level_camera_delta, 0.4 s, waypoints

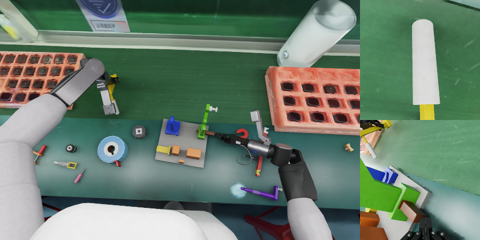R 168 815 215, -81 44 39, 57 75 33, 0. L -328 808 469, -10 92 37, -97 -2 -22, 20. Camera 841, 0 94 33, 100 0 0

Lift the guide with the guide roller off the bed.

R500500500 L500509499499500500485
